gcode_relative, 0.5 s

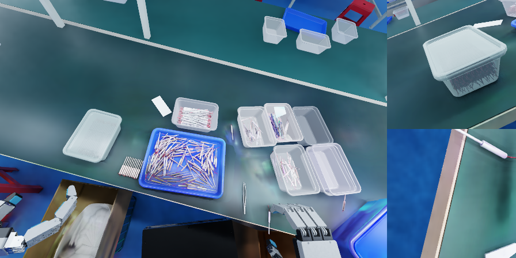R 220 -274 31, 16 4 -99, -79 60 -10, 75, tips -101 -53 143, -122 -145 145, -94 -160 142, -67 -177 139. L 391 472 107, 94 -1 -35, -1 -100 1, 107, tips -104 45 145, -136 173 142, -106 187 141, -75 199 139. Camera 348 62 631, 41 -12 -90, -9 -99 10

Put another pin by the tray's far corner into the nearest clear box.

T1 G91 G1 X3.1 Y-1.1 Z-3.0 A0.0 B0.0 C0.0 S78.4
T2 G91 G1 X0.0 Y0.0 Z0.0 A0.0 B0.0 C0.0 S108.8
